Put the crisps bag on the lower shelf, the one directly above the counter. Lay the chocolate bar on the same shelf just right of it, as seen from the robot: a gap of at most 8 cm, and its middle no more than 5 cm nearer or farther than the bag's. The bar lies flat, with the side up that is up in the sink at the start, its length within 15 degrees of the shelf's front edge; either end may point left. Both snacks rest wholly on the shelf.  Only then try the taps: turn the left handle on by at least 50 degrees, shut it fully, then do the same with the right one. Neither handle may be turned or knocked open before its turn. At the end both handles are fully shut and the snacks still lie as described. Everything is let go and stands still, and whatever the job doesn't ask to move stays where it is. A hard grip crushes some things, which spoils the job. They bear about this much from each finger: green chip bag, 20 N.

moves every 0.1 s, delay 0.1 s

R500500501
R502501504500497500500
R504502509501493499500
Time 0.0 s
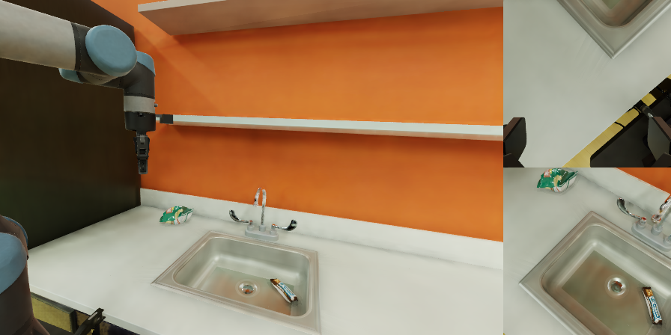C510 R423531395499600501550502413085

R506504515501488499500
R508506522502483498500
R510509529502478498500
R512511535503473498500
R513514541503468497500
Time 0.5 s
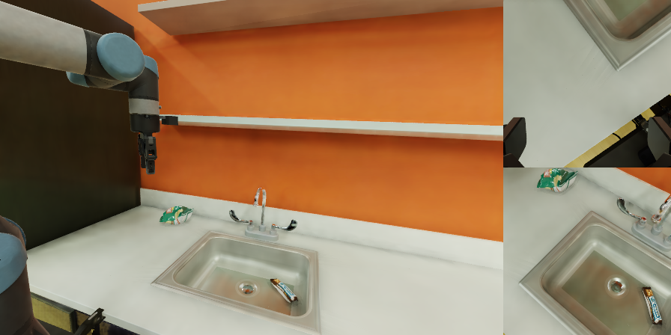C510 R426533401500600503563502422085

R514516547504464496500
R513519552504460496500
R512522557504457495500
R511525562504454494500
R509529565504452493500
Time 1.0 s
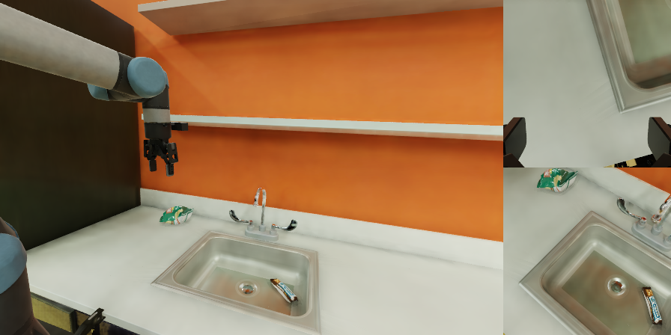C510 R429538414502600507586502449085

R507532568504450493500
R504535570504448492500
R501538571504446491500
R498541571504445491500
R494544571504445490500
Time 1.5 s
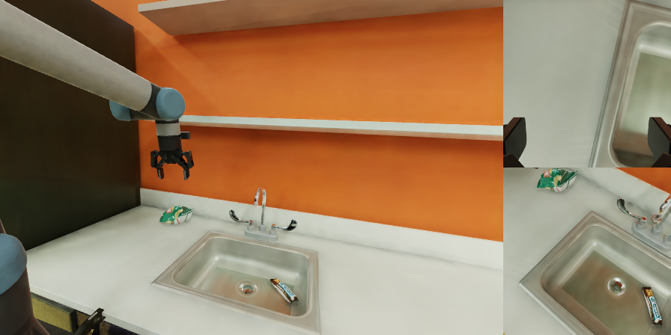C510 R432547435505599513600495499085

R491546570504445490500
R487548568504445489500
R484549565504446488500
R481550562504447488500
R479550558504449488500
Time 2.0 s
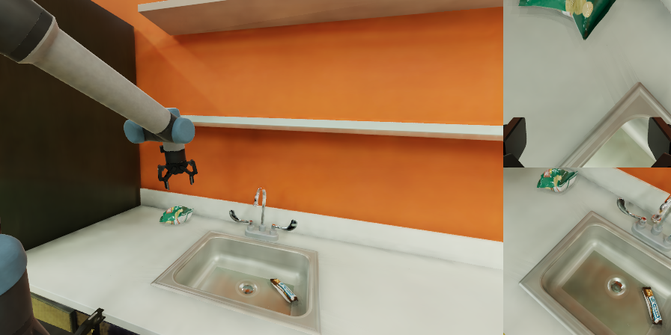C510 R429560455506598521584484552085

R477550554504451488500
R476549550504454488500
R475547546503456488500
R475545541503459489500
R475542536503463490500
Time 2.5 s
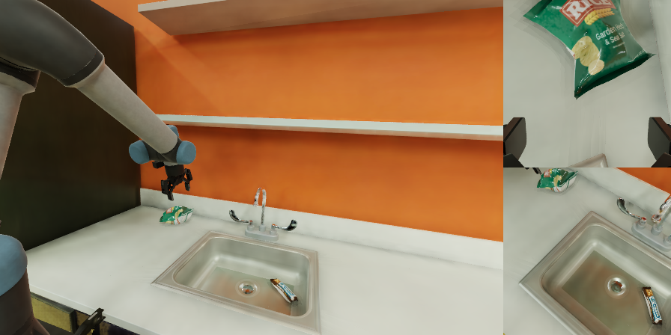C510 R422576473506596529541471587085

R477538531503467491500
R479534526502471492500
R481529521502476493500
R485524516501481494500
R488518511501486496500
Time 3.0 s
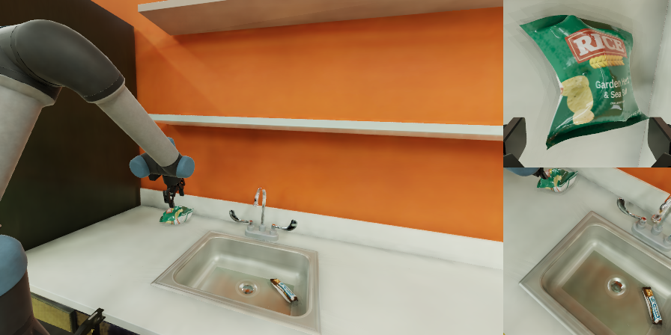C510 R417585481505594533512467594085

R492512507501491497500
R495507504500495498500
R497504502
R498503500
R499502500
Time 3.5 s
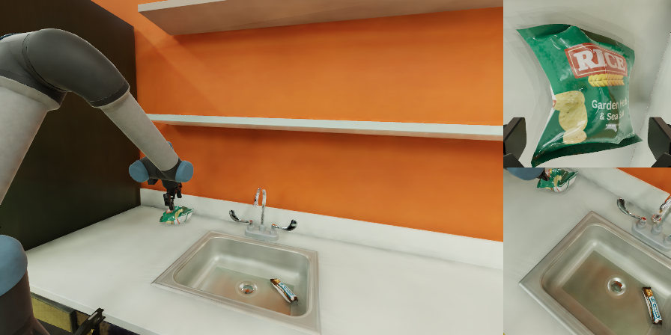C510 R415588483505594534502466594085

R499502499
hold
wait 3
R501518508
R502552523501499500500
R503570529
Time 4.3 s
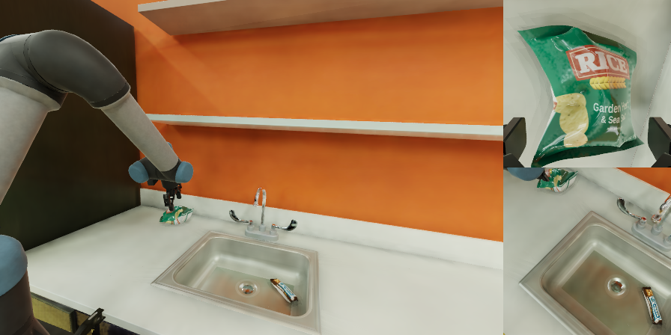C510 R414591484505594534502466594085

R502562526
R501545518
R500526510
R500512506
R500504503
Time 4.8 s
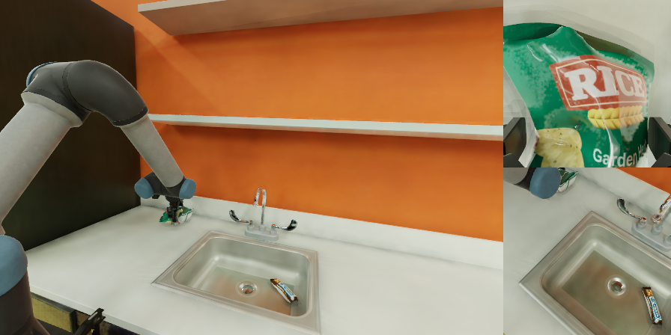C510 R415607490505594534501466594085

hold
R500496499
R500495498
R500495498
R500495498
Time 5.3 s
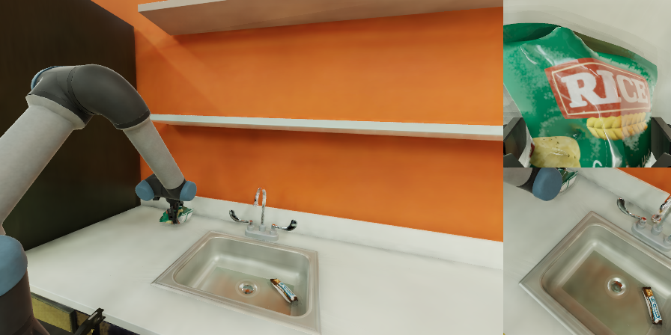C510 R415607491505594535501465594085

R500496498
R501498499
hold
hold
hold
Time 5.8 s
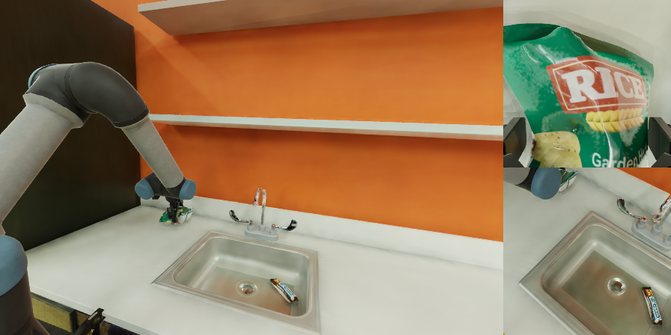C510 R415606490505594535501465594085

hold
hold
R500501500500500500491
R500501500500500500491
R500501500500500500491
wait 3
